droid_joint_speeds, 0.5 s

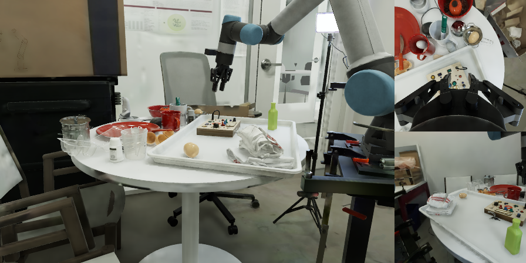R joints -216 -64 96 -133 -86 -17, 623 -274 182, 19 -6 -98, -33 -94 0, 47. Camera 264 986 320, 33 -91 -25, -94 -34 1

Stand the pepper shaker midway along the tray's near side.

[0.08, 0.31, -0.19, -0.18, -0.01, 0.05, 0.52]
